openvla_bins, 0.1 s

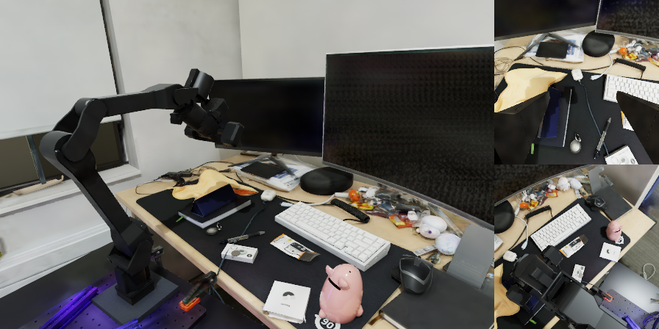R -59 -65 885, 50 38 78, 78 20 -59, 86. Camera 508, -5 -94 -33

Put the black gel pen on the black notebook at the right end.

135 152 130 125 140 138 254
